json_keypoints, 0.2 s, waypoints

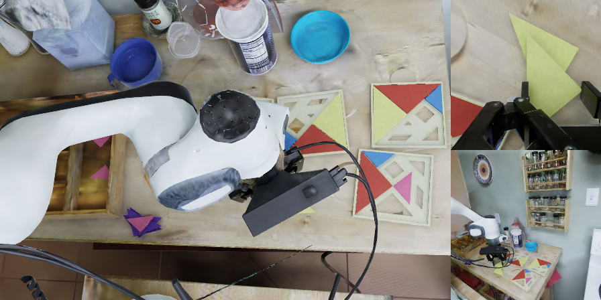R 327 -85 29, -2 -1 -100, -51 86 0, 59. Camera 144 -205 856, 28 24 -93, 7 -97 -23
{"arm": {"points": [328.6, -84.5, 148.9, 346.5, -119.1, 28.8, 306.6, -51.4, 29.0]}}

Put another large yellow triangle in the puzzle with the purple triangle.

{"arm": {"points": [373.3, -65.7, 159.0, 397.4, -90.3, 39.0, 349.3, -41.3, 39.0]}}
